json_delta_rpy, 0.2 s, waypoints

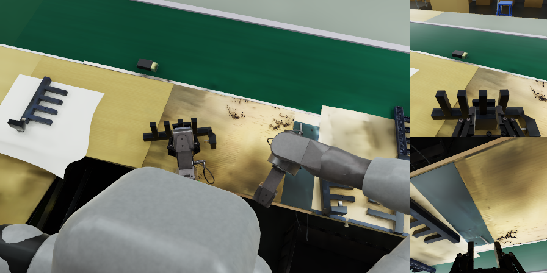R 444 -177 109, 39 -14 -91, 35 94 1, 31. L 426 131 138, 88 35 -33, 37 -93 0, 32. Camera -1 -49 1025, 44 12 -89, 25 -97 0

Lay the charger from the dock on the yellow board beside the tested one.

{"right": {"position": {"x": -0.1, "y": -6.9, "z": -0.4}, "rotation": {"roll": 0.6, "pitch": 1.8, "yaw": -1.7}, "grip": 0.45}, "left": {"position": {"x": 5.5, "y": 3.3, "z": -13.9}, "rotation": {"roll": 0.0, "pitch": 0.2, "yaw": -0.1}, "grip": 0.46}}
